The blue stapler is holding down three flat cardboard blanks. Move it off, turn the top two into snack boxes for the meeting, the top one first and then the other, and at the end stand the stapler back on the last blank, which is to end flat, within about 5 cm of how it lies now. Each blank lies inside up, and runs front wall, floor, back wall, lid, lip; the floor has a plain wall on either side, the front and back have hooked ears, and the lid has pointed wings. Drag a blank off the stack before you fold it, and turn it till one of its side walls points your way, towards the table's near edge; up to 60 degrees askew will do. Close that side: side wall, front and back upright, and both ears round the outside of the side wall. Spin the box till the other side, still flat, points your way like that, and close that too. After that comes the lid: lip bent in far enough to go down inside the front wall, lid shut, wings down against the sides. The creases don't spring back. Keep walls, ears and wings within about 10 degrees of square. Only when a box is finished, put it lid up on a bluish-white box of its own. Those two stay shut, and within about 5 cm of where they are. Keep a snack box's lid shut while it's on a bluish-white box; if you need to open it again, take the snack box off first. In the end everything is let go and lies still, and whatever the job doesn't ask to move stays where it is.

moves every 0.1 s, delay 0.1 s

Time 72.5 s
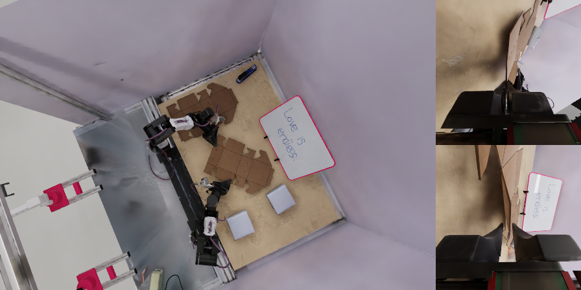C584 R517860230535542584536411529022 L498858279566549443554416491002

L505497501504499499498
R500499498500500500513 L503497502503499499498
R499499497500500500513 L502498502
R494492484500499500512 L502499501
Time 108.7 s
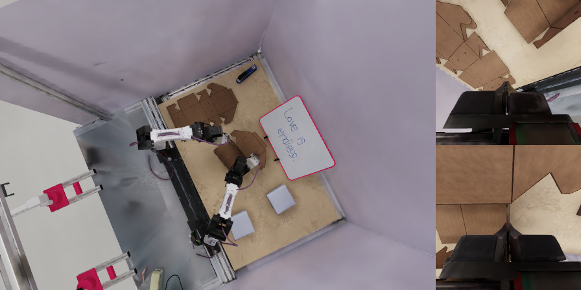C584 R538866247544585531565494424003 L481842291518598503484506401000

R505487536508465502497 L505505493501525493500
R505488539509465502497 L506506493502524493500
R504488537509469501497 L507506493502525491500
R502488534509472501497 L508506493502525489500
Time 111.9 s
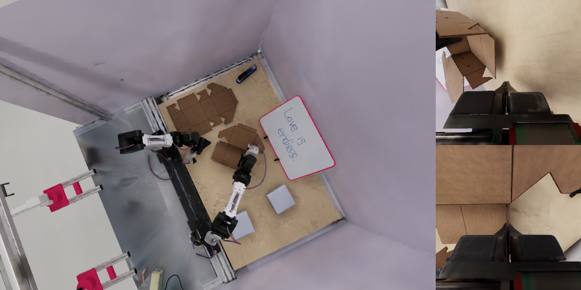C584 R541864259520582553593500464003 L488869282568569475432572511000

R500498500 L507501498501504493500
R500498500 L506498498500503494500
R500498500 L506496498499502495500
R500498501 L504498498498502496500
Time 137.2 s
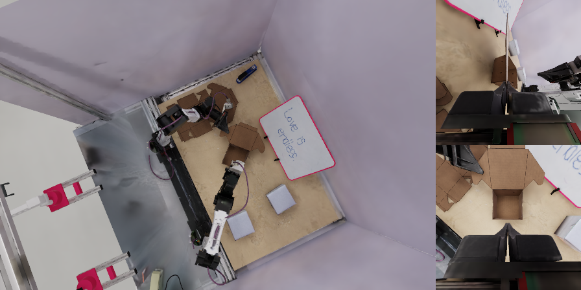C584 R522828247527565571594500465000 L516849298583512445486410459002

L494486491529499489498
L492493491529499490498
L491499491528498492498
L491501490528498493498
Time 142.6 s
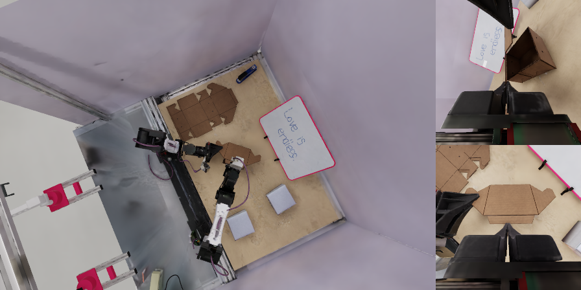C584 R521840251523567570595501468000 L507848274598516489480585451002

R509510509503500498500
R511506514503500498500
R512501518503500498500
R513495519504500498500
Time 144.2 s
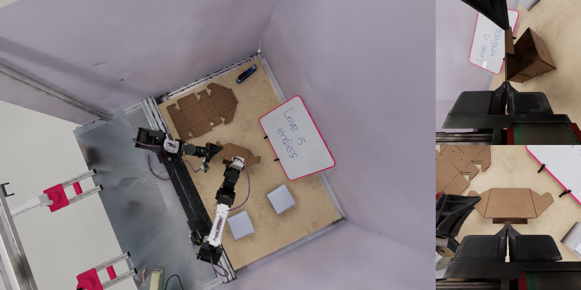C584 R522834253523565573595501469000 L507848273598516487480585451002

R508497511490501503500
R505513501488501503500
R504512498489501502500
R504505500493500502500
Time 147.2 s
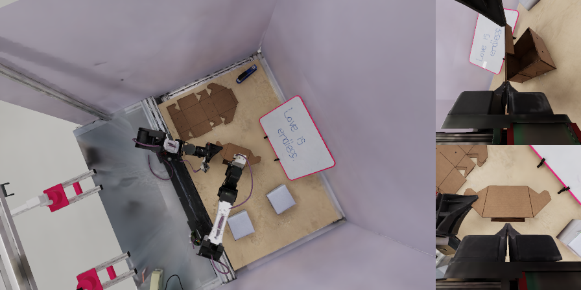C584 R524835251522571567595500469000 L507848273598516487480585451002

R501509502507500498500
R500516501504500499500
R500517500504500499500
R500517503504500499500
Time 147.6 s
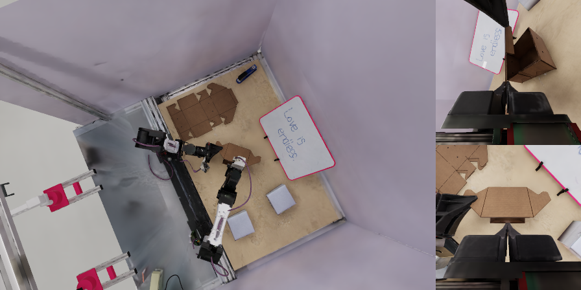C584 R524838251523568570595500468000 L507848273598516487480585451002

R501518505504500499500
R504514511504500499500
R506512517503500499500
R506509518
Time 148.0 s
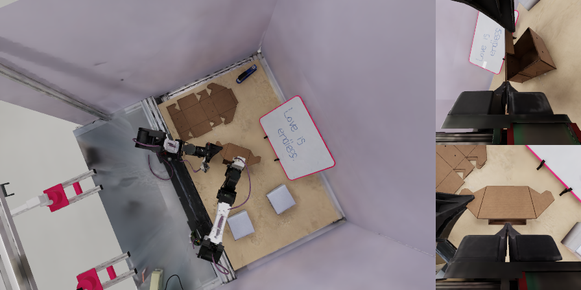C584 R524842252524567571595500468000 L507848273598516487480585451002

R506504519
R505495516504500499500
R504492512505500499500
R502492508505500499500
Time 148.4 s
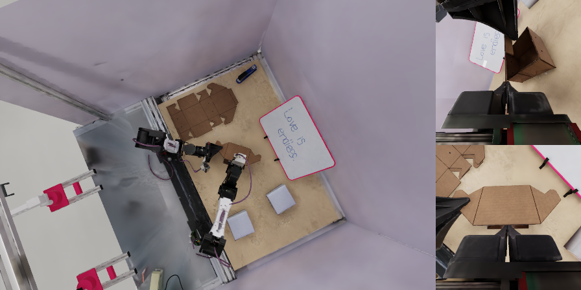C584 R525846255523568569595500468000 L507848274598516489480585451002

R502493507504500499500 L500499498
R498491496504500499500
R494489485504500499500
R493481481504500499500
R492474478503500499500
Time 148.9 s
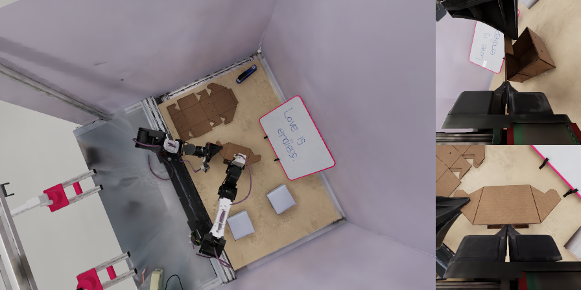C584 R525846253523568570595500468000 L507848273598516488480585451002

R495462488500500500500
R497461492496500502500
R501469505493500503500
R503481512492500503500
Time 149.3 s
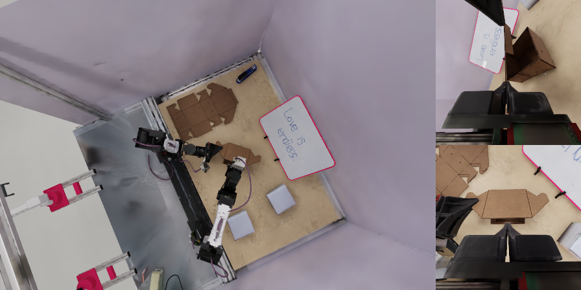C584 R525833252524564572595500468000 L507848273598516488480585451002

R503502512489500504500
R500518502488500504500
R499518499489500504500
R499511500492500503500
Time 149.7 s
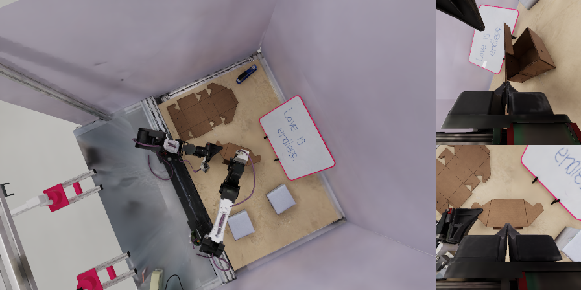C584 R527829258523568569595500468000 L507848273598516488480585451002

R501505506495500502500
R501506506496500502500
R500509504495500502500
R500508503495500502500
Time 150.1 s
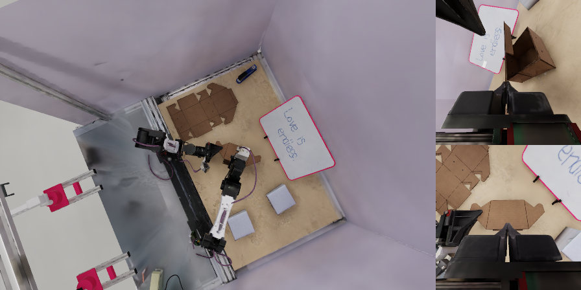C584 R527829261522570567595500468000 L507848273598516488480585451002

R501507504496500501500
R500506503496500501500
R499506500496500501500
R498506499496500501500
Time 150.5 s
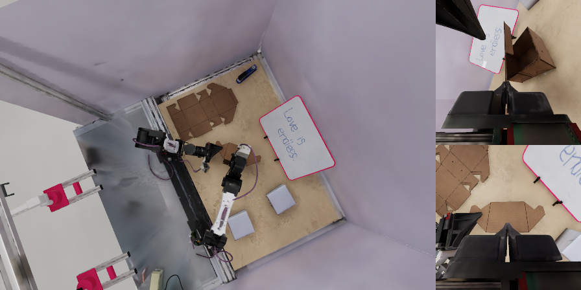C584 R528830264522572566595500468000 L507848273598516488480585451002

R498506497497500501500
R497506496
R497506496
R497506496
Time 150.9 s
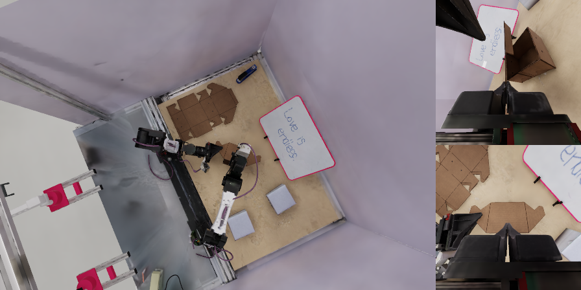C584 R528830264522572566595501468000 L507848273598516488480585451002

R498505496
R498505497
R498504498
R499504499
R500503499
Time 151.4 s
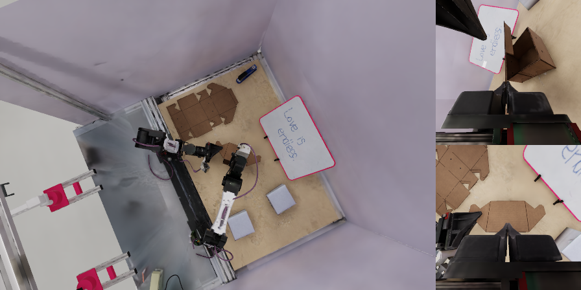C584 R528830263521573565595501468000 L507848273598516488480585451002

R500503499
R500503499
R500503499
R500502499
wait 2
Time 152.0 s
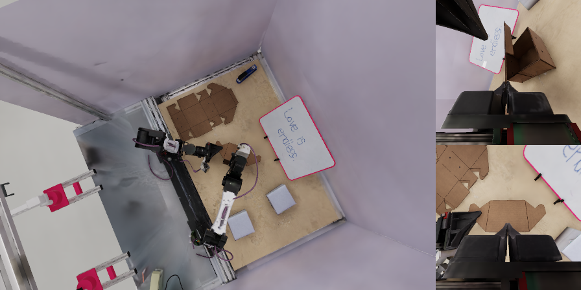C584 R528831263521574564595501468000 L507848273598516488480585451002

hold
L501500500500500500516
L500500500500500500516
L500500500500500500514
hold
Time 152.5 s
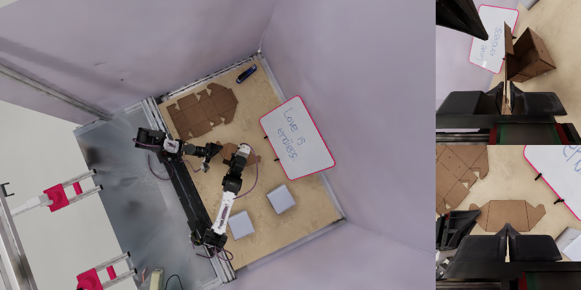C584 R528831263521574564595501468000 L507848273598516488480585451016

hold
hold
hold
L501500500500500500518
L500500500500500500518
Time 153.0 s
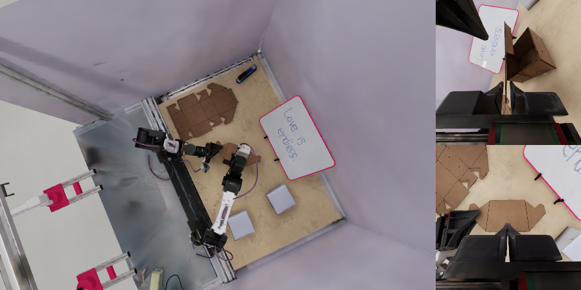C584 R528831263521574564595500468000 L507848273598516488480585451019

L500500500500500500513
hold
hold
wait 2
L500500500500500500513
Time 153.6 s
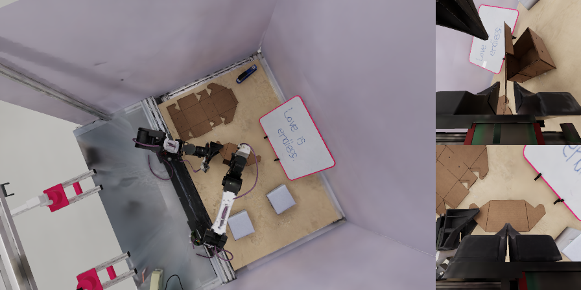C584 R528831263521574564595500468000 L507848273598516488480585451034

L499500501500500500513
R502513506499500500500 L486502504501500504509
R503526511498499501500 L473503507501501509500
R503537509 L460508511502502515500
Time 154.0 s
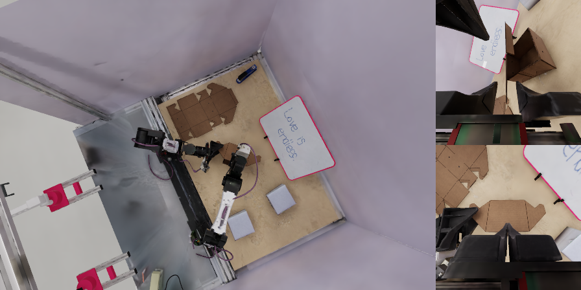C584 R528831263521574564595500468000 L506847273598516488480585451047

R501542505499499503500 L452519513503503522500
R499527503502499502500 L461537509504503525500
R499518502506499503500 L469554503507506530500
R499516501508499505500 L478555499510508531500
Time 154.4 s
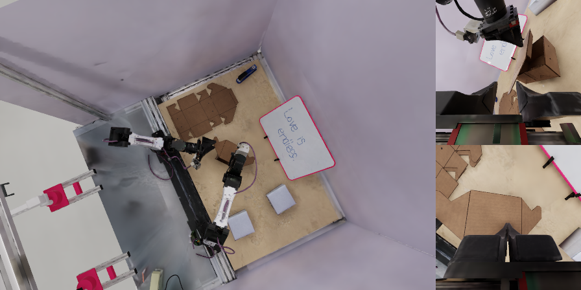C584 R528846262519578559595500468000 L496836277598513487482585450047

R499519499508499507500 L483543498516512527487
R499513500509500508500 L489518497519516517487
R500503506511500508500 L494501495521520509481
R499506505510500509500 L496500494522522506489
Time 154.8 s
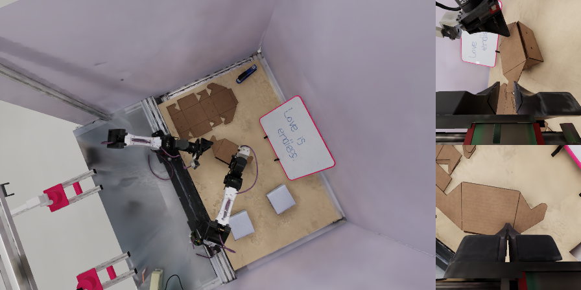C584 R528854260515577561595506468000 L492846278592536483461584463033

R497506503506499508500 L497504492520520507486
R496506500503499507500 L498506491518518507492
R495503497500499506500 L502507490515514506491
R495500497499499506500 L504510492513511507500
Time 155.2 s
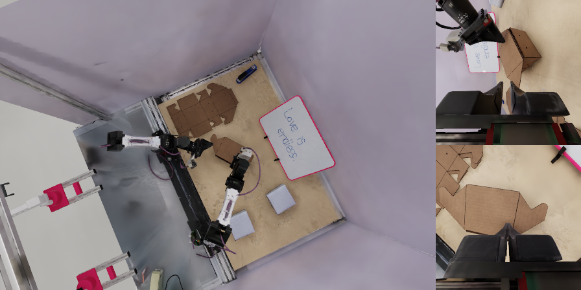C584 R529854262513573567594513469000 L491843277588540477455588482018

R497490496499499509500 L508512493511509507494
R500481495499499512500 L510510492510508507500
R514478494501498515500 L512507492509507505495
R528477496504499517500 L513504493508505504500
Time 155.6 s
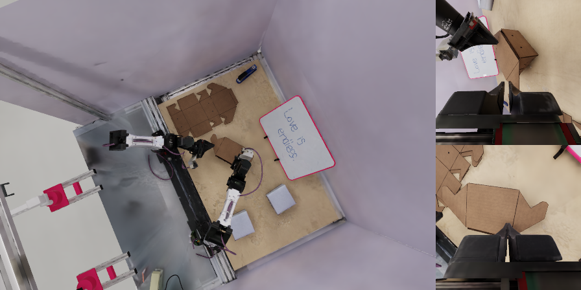C584 R529853261509574566593516468000 L493846276584548475449586494011

R531484495505498517500 L512503495507504502500
R529495494504497517500 L512499496507503501500
R520499496504495516500 L513498497507502500500
R516498499504494513500 L512499497506502500500
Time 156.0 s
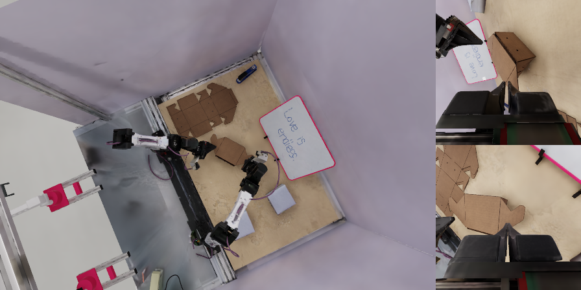C584 R542849258502572569588531465000 L496849274580554474444583501007

R509494501505493510500 L510499498505502500500
R508493501505494508500 L508499498505502500492
R506493502505494506500 L508498498504502500492
R507494503504495505500 L508498497504502500500
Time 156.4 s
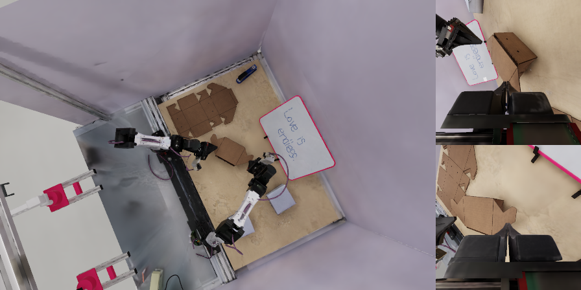C584 R548851257494571570585540466000 L498849274579556475444582504001

R506495502504495505500 L507500498504502500500
R506495501503495505500 L506500497503502501500
R505495501504495504500 L505500498503502500500
R506494501504496504500 L505499497503502500500
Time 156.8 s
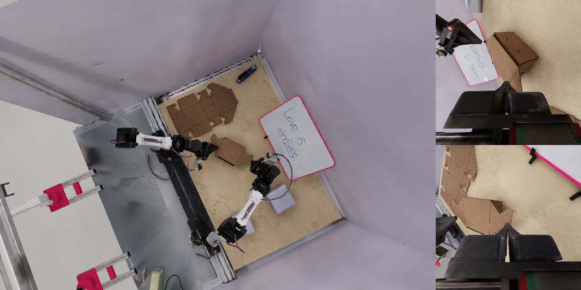C584 R551851257491570571584543467000 L499849274579556476443582506000

R505494501504496504500 L505500497503503501500
R503493502503496503500 L505500497503502501500
R500492503503496502500 L504500498503502501500
R497492503503496502500 L503500497502502501500
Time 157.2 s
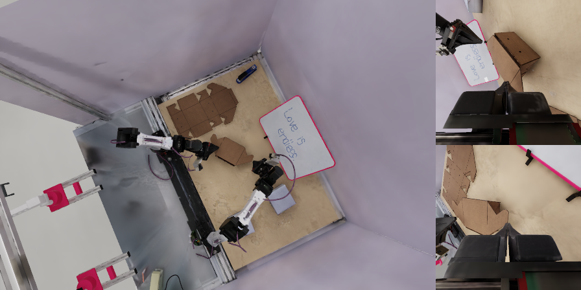C584 R553852257490569571583546468000 L500849274579556476443582506000

R496492503503496502500 L502501498502502501500
R496492503503496501500 L502501498502502501500
R497492503503496501500 L502501498
R498493502503497501500 L500502498
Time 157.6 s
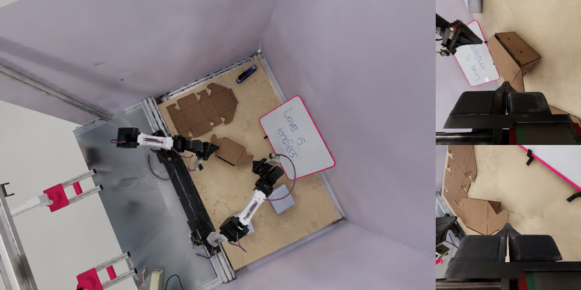C584 R553852257489569572583546469000 L501849273579557476444582508000

R499495502502498501500
L499502500
L499502501
L499502501
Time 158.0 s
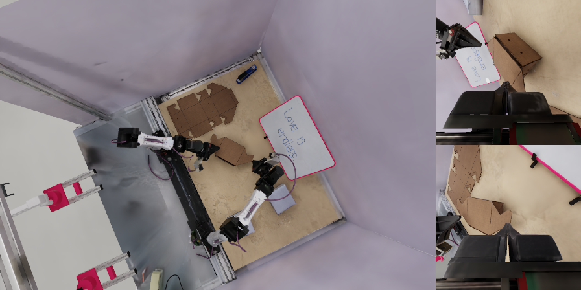C584 R552850258486567573583548472000 L501849273579557476444582509000

L499502500
hold
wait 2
R489500502501507503500 L494501510499503500500
R477500505502513506500 L488501520498506501500
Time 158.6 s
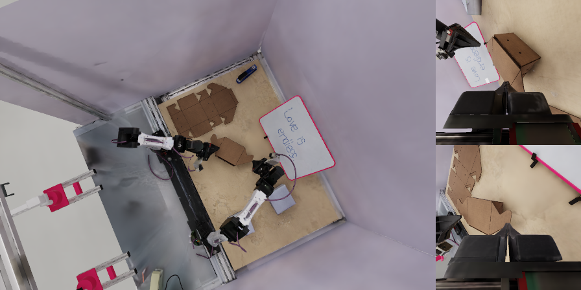C584 R552850258486567573583548472000 L501849273578557476443582509000

R471499506503516507500 L483501528497509501500
R473488509505517505500 L479502528496512501500
R485479515508513499500 L483510510497515501500
R497482514508510497500 L488517496498515501500
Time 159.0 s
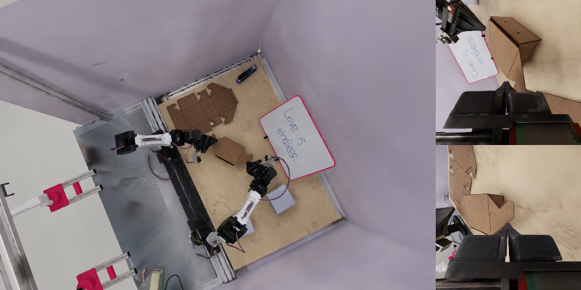C584 R545857255486569571575554462000 L498849284578557476443582508000

R502501511507507496500 L494527486499514500500
R501518508505505497500 L496539487500510500500
R496526510503504497500 L501543491498506500500
R494527514502503497500 L507536494496504499500
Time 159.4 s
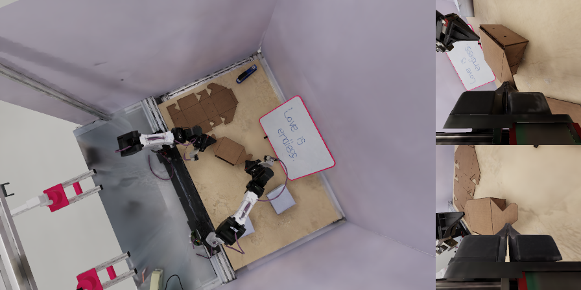C584 R543858258492565575573556460000 L496857283573560467441580515000

R489524519502503497500 L516521493496504497500
R485520520502503498500 L520511492496505495500
R482513519502503498500 L521503489499506493500
R482507518502503498500 L524498487502506492500
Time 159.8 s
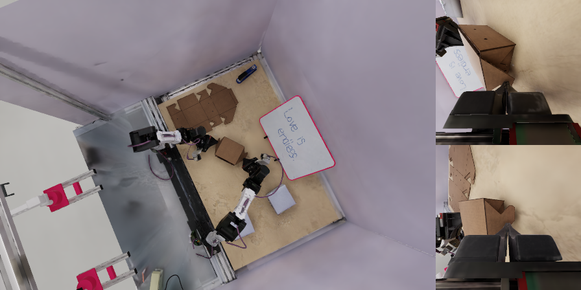C584 R540865262492565576573555460000 L499868283570562465439578514000

R487504513501503499500 L520492488502506491500
R492504509501503499500 L515490493502504492500
R496504505500503500500 L508491499501501494500
R496504503 L506492500501501495500
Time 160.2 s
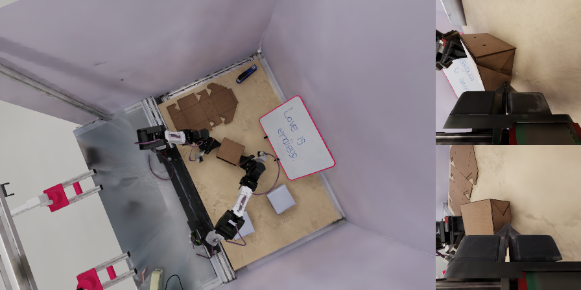C584 R537866265493564576574555461000 L503869279570560462442579518000

R495504503 L505493500501501496500
R495503503 L504493500501501496500
R496504502503501501500 L497492502501503492514
R496504500506500502500 L491492504502504489510
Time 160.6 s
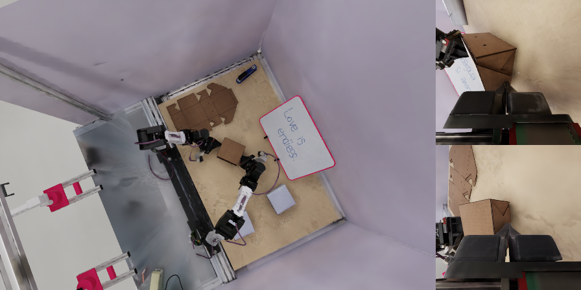C584 R538866265494564576574554460000 L504868280571559462443580519000

R495504499506499502500 L489493503501504489508
R497502497509497504500 L486492499500505489511
R502498498512496504500 L486492498499505490512
R504497497514496504500 L484493499498504491510
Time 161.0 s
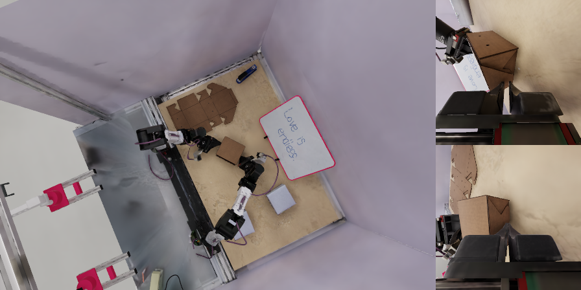C584 R536868265493561579573557462000 L502866282576553462452585522016

R504497497513496504500 L486493498498504492500
R506497496514496504500 L486494496497503494516
R506495497516495504500 L487495495496502495516
R506496496517495504500 L486496495495502496512
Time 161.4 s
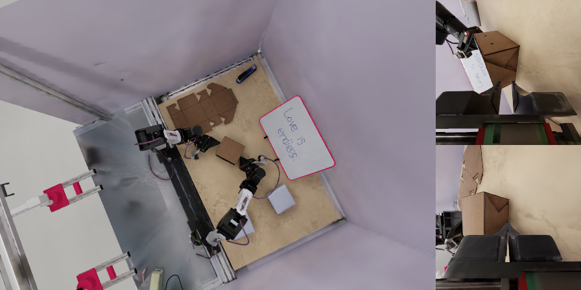C584 R537869263488552585571564471000 L500864282579546460460589523031

R505496496514496503500 L488498496495501497500
R503493498511497502500 L489501497496500499500
R502490501508497500500 L491502497496500501500
R501490501506498499500 L491504497496500502500
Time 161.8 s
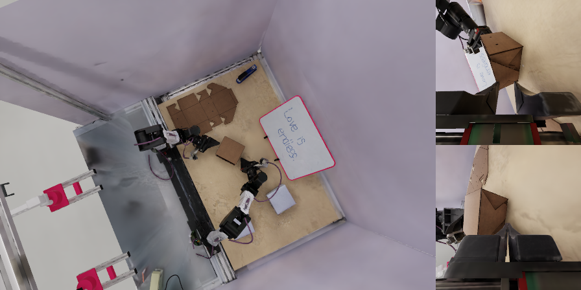C584 R538870262483542589569570480000 L500862281581542459465591523037

R502494500504499500500 L490506497496500503500
R502496499 L490506497496500503500
R502498498 L491506498496499503500
R502500497 L494504499497499503500
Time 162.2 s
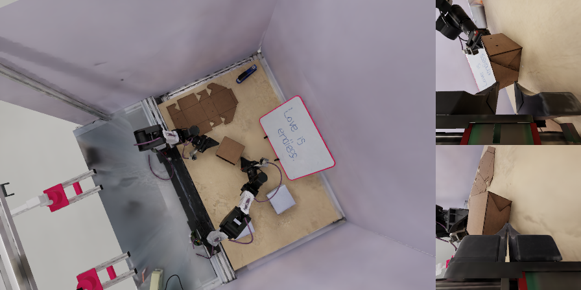C584 R538868263482539591569570484000 L499862281581541458465591522037

R501501498 L497503500498499502500
L499503500
L498504500
L498504500
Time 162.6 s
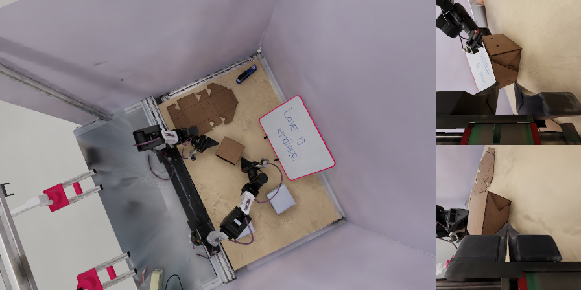C584 R538868262482538591569571484000 L498862281581541458465591520037

L499504500
L499503500
L499503500
L500503500
L500503500
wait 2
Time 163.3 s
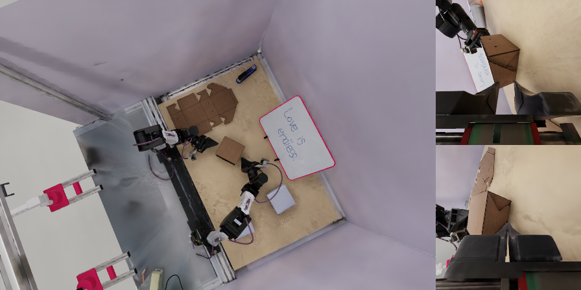C584 R538868262482538591569571484000 L497863281580542458463591519037

hold
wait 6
R497502504499499500500 L503505502500499500500
R495505508 L506512503500497500500
R493507511499498500500 L506512503
